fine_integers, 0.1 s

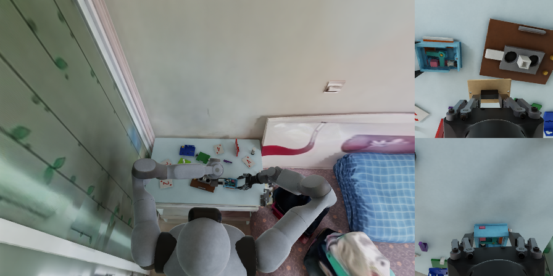R 474 -175 21, 9 70 -70, -99 13 0, 63. L 532 -35 87, 42 -2 -91, 6 100 0, 31. Camera -103 -24 1396, 56 3 -83, 3 -100 -2
47433,-17470,2107,-16225,18560,6805,6269,53175,-3459,8724,798,27072,-139,3140

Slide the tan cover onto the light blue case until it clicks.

47438,-17487,2108,-16215,18558,6823,4883,51177,-5440,7290,1278,27070,-274,1650
